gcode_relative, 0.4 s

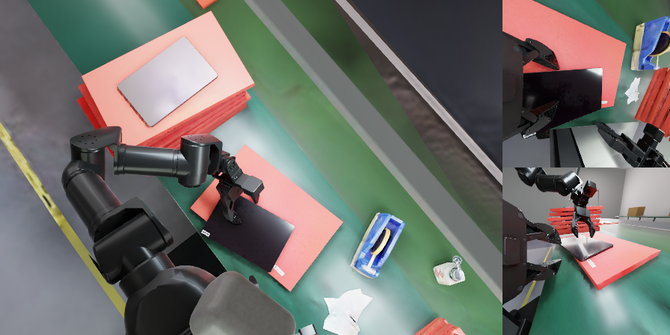R 139 6 61, 30 83 -47, -16 -44 -88, 40. L 255 181 35, -5 -60 -80, -95 -22 22, 78. Camera 180 71 1395, 12 16 -98, 79 -61 0

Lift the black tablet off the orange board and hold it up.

T1 G91 G1 X0.0 Y0.0 Z0.0 A0.0 B0.0 C0.0 S39.9
T2 G91 G1 X-12.7 Y-2.4 Z-0.3 A0.0 B0.0 C0.0 S76.5
